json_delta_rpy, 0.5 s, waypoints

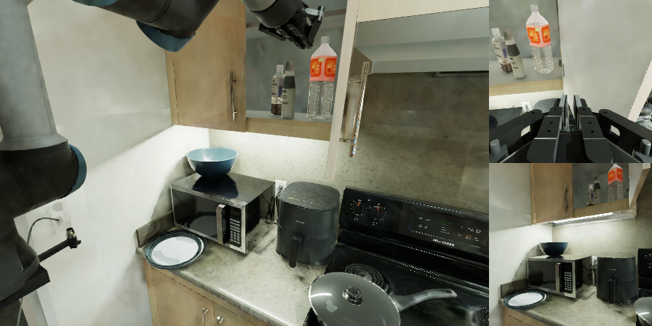R 460 -430 875, 93 -12 -36, -14 -99 -2, 10. Camera -77 -604 788, 82 48 -30, 51 -86 0

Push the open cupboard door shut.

{"arm": {"position": {"x": -40.8, "y": -94.7, "z": 24.9}, "rotation": {"roll": -0.3, "pitch": 3.2, "yaw": 0.7}, "grip": 0.00}}
